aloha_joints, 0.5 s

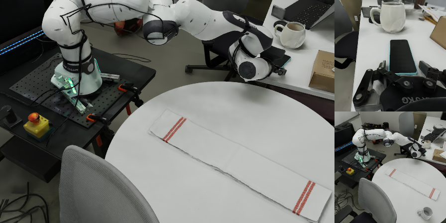R joints 27 79 18 -55 78 149 57, 640 586 -3, 13 87 -48, 99 -15 0, 87. Camera 860 -692 959, -38 58 -72, 85 52 -2
[0.463, 1.379, 0.309, -0.968, 1.367, 2.594, 0.997, 1.00]

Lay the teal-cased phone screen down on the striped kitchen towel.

[0.463, 1.382, 0.309, -0.965, 1.365, 2.594, 0.997, 0.54]
